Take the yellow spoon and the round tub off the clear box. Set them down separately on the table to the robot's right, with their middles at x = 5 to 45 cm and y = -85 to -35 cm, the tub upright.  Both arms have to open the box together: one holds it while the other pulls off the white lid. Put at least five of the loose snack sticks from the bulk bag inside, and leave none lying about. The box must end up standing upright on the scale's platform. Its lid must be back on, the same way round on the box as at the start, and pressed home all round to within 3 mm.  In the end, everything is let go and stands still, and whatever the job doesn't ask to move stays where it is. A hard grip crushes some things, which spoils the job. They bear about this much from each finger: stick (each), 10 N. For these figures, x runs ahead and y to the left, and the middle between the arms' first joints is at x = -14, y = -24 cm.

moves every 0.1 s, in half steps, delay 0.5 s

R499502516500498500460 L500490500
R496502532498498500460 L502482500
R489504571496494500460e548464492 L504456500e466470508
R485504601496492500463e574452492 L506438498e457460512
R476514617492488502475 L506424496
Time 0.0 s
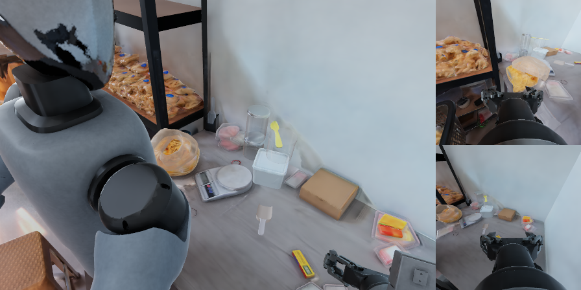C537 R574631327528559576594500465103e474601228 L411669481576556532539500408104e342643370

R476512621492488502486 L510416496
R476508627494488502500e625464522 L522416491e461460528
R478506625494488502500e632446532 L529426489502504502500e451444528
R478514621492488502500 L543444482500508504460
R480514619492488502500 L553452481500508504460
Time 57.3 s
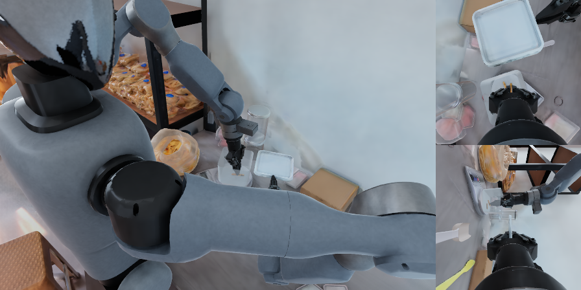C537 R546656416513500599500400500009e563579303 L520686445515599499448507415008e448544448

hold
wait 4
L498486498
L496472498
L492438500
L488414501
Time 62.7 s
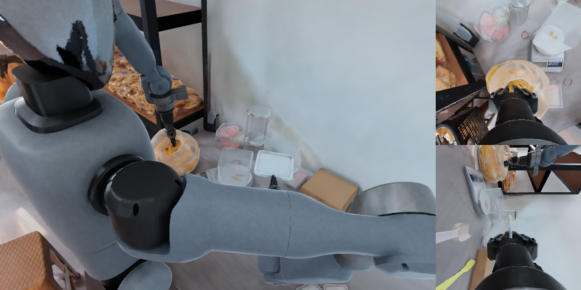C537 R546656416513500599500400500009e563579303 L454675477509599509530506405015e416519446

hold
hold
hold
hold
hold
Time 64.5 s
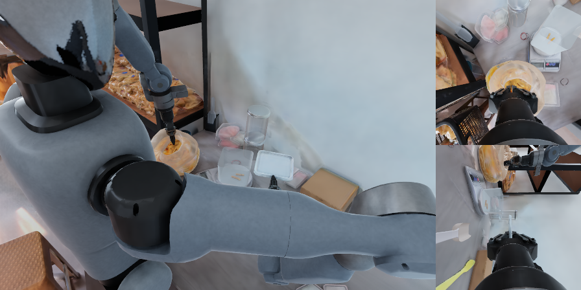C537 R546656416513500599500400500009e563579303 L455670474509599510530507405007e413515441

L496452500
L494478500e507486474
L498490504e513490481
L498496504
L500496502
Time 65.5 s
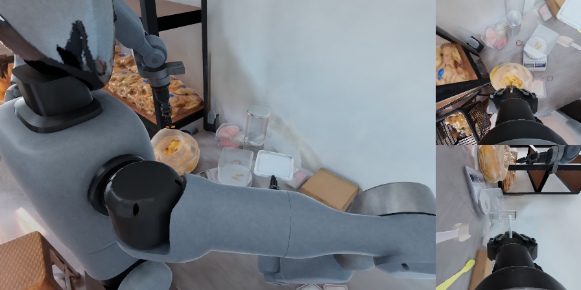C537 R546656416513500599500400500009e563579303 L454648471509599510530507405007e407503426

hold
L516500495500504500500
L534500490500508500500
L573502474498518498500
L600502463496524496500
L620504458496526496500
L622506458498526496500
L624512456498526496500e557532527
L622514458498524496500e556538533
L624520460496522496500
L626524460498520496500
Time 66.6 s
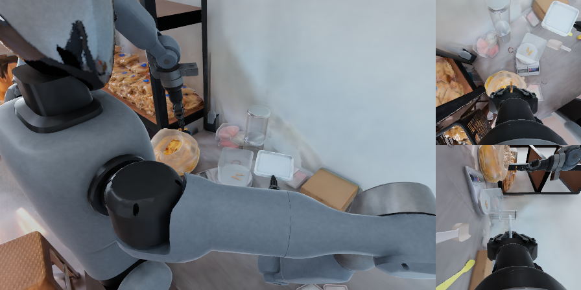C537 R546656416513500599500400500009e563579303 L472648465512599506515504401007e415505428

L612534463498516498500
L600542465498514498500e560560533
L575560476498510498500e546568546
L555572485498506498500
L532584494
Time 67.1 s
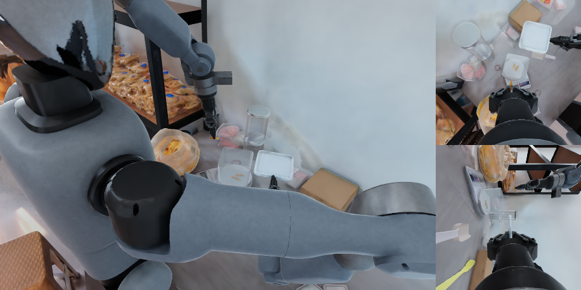C537 R546656416513500599500400500009e563579303 L503652455516599501495502400007e431514432

L524590495e532574541
L516594497e520580549
L514592493
L512566495
L510542498
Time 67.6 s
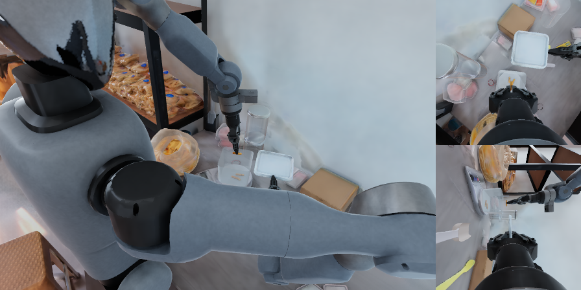C537 R546656416513500599500400500009e563579303 L520667450516599499487501401007e445528439

L506518504500500498517e495524518
L502508502500500500517e491516516
L500502498500500500513
L502502496
hold
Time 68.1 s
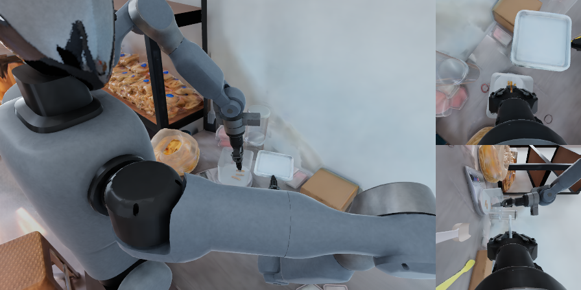C537 R546656416513500599500400500009e563579303 L523685449516599499487501401007e451542445

hold
hold
hold
hold
hold
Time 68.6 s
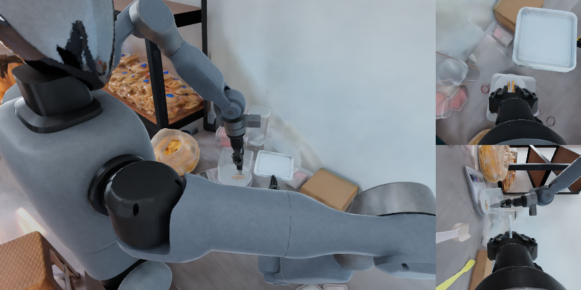C537 R546656416513500599500400500009e563579303 L523686449516599499487501401023e450543446

hold
L498486500
L496470500
L492432502
L488404501
L482390503e443428491
L476392501500498500500e443430485
L456410508500492500500
L438422511502490502500
L403446523506484506500e436428465
L387460525506480506500e436428455
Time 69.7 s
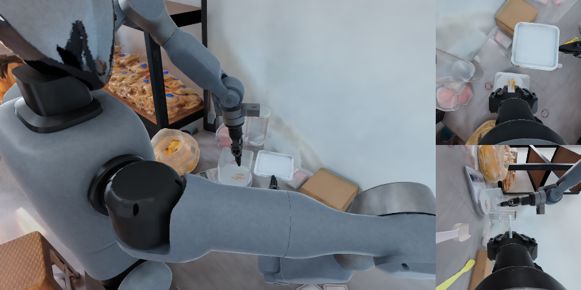C537 R546656416513500599500400500009e563579303 L520669449516599499487501401023e443533445

L369474530508478508500
L367480530508474510500
L367490526508472510500
L367494528508470510500e456456452
L369500526508468510500e468460450
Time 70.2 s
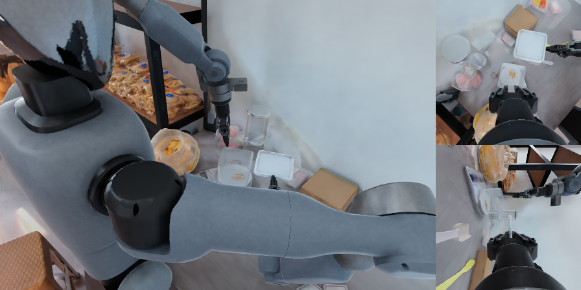C537 R546656416513500599500400500009e563579303 L503652453514599503498504400023e427518439

L373500530511468512500
L405502521506476508500
L439500513504484504500
L472498507502492502500
L490498502
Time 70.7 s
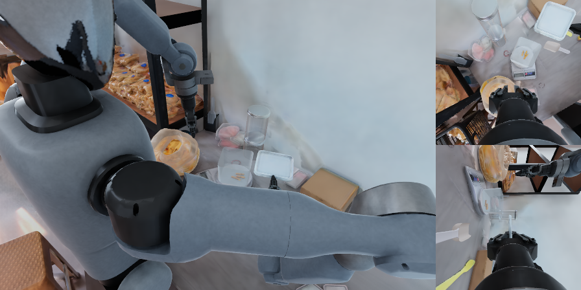C537 R546656416513500599500400500009e563579303 L470649461505599514523512404023e413507431

hold
hold
hold
hold
hold
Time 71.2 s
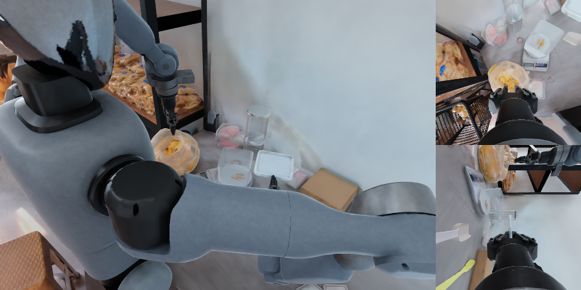C537 R546656416513500599500400500009e563579303 L457650463499598517534517408023e410503427

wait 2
L500504500502492498500
L500508502502486496500
L500520502504470492500
L502532502504456490500
L498538498504450490500e377598646
L498540500505448488500e204838789
L506542494503436482500e224922764
L494532510507418480500e304854672
L462530544507412484500e362758589
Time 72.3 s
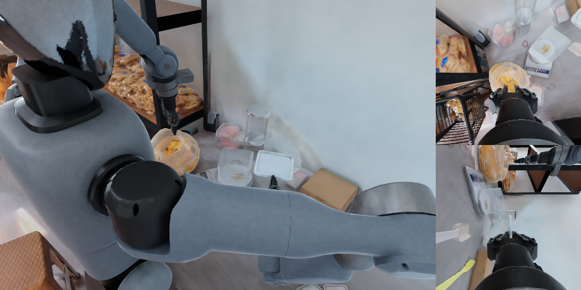C537 R546656416513500599500400500009e563579303 L458652464501598520555516418023e406511433

L446546543504426490500e422652534
L477558515500470496500
L504550508
L500540510
L496530506
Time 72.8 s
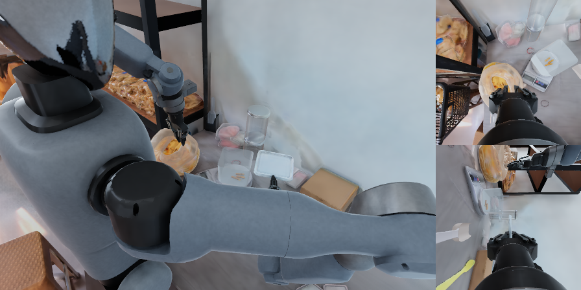C537 R546656416513500599500400500009e563579303 L462662464503597526583512445023e385547464

L500518504
L500516502
L500512502
L500510502e496516502
L500506500e494516500
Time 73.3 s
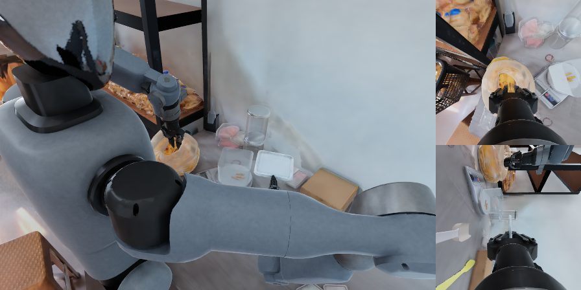C537 R546656416513500599500400500009e563579303 L459673467501596526589511456023e378564468

L498504498
L498502498498500500488
L498502498498500500488
L500502498498500500491
hold
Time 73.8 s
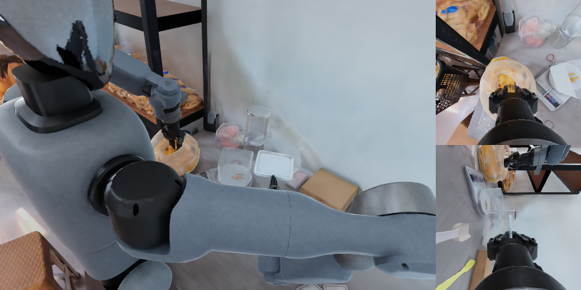C537 R546656416513500599500400500009e563579303 L459675468501596527590511457023e379565468

hold
hold
hold
hold
hold
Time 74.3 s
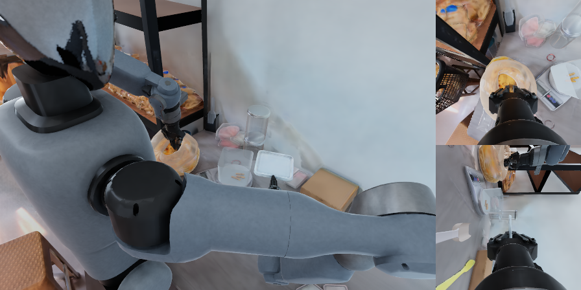C537 R546656416513500599500400500009e563579303 L459675468501597526589511457013e378566468

hold
L500498498
L500496498
L498486500
L496478500
L496464502502504500500
L496454500502510502500
L498444496504530506500
L502438492504546510500
L504434490503556514500
L504432492503560514500
L506434494505558512500e501426480
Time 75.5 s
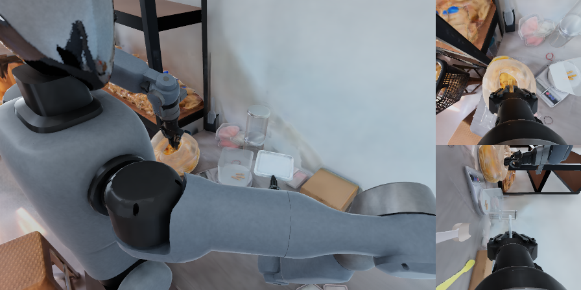C537 R546656416513500599500400500009e563579303 L457670466501597524588511453013e376564467

L506436492505554512500e573242400
L500450500504540510500
L481450521509528512500e589270358
L477464527508512508500e547374404
L489482519506502502500
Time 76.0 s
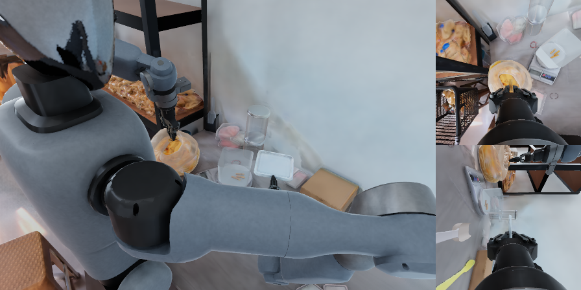C537 R546656416513500599500400500009e563579303 L457656463502597523554519418013e376551461

L498498506
L502496504
L502496506
L502496506
L500496504
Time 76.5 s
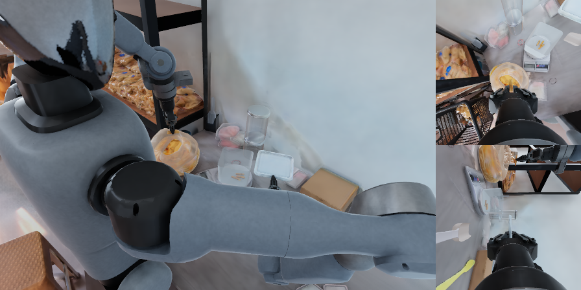C537 R546656416513500599500400500009e563579303 L456649462501597524534522409013e389516444

L500496504
hold
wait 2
L516500497498506500500
L534500492496510498500
L571500483492522496500
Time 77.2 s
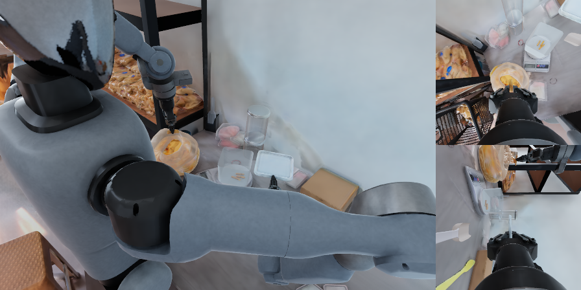C537 R546656416513500599500400500009e563579303 L457648463502597525534523409013e391516443

L603502473486532495500e593472471
L621504474486536493500e601486481
L623508478486534493500
L625518474486530495500
L627524474486528495500e602528505
L613536475490524494500e606526495
L599544483492518494500
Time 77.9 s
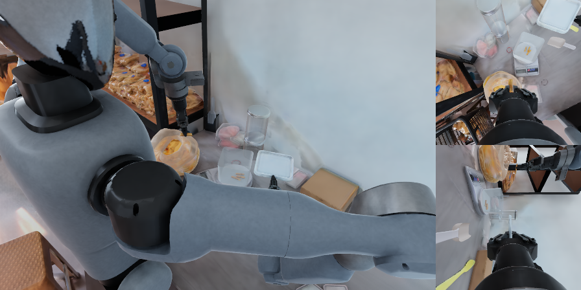C537 R546656416513500599500400500009e563579303 L475649458510598515514513402013e404513441

L571562485494512498500
L556572489496508498500e571550511
L534584492e561552511
L518592497
L512594499
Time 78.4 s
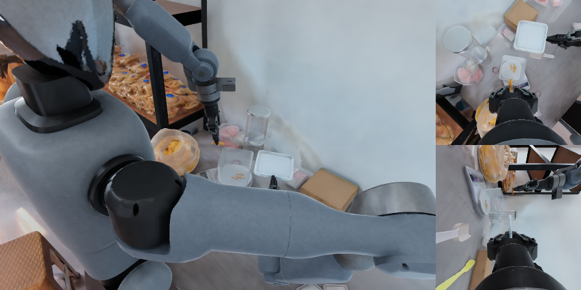C537 R546656416513500599500400500009e563579303 L503656452516599501490503400013e426520442

L512590495
L510564498
L506544500e507544522
L508520500500500500508e497526518
L504508496498498500508
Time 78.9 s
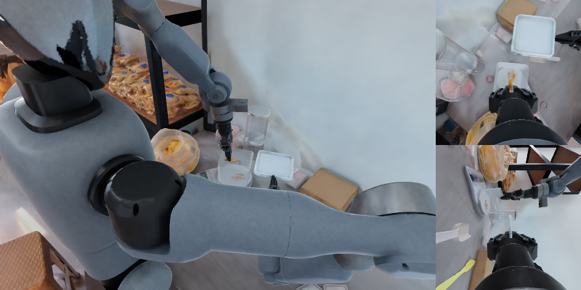C537 R546656416513500599500400500009e563579303 L512674451517599499487501401013e440531446

L504500496500500498506
L502500496
L502500494
L504500496
hold
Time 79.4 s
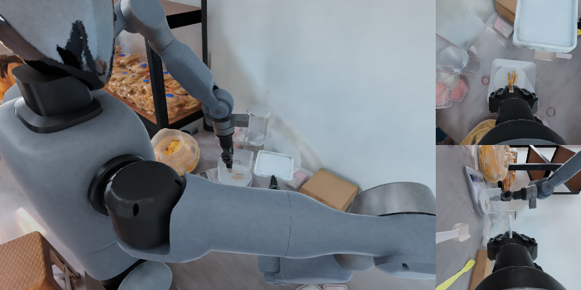C537 R546656416513500599500400500009e563579303 L513686451516599499487501401019e444542450

hold
hold
hold
hold
L496484498
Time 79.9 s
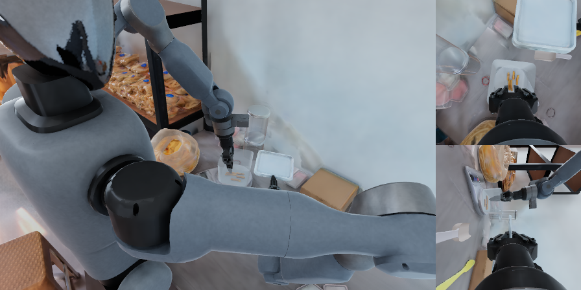C537 R546656416513500599500400500009e563579303 L514686451517599499487502401020e443540449

L494468498
L490430500
L484404501
L484388503
L482388501
L474406499498496492500
L466426500497494482500e421438478
L446468499495490472500e402456495
L434494497496486464500
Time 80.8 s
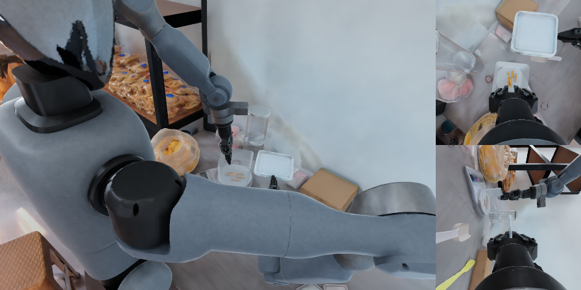C537 R546656416513500599500400500009e563579303 L511669450517599499487501401020e435531447

L436512493495488472500
L453512484495494482500
L480504495498498492500
L488504499
hold
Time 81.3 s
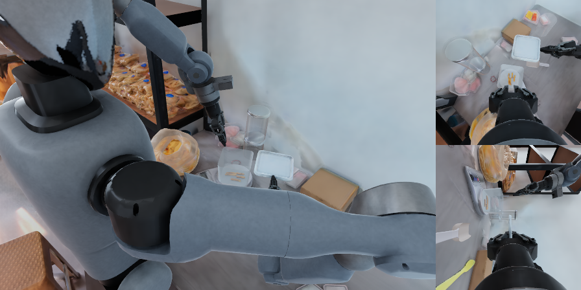C537 R546656416513500599500400500009e563579303 L503654452537593499495501400020e417519445

hold
hold
hold
hold
R486502509
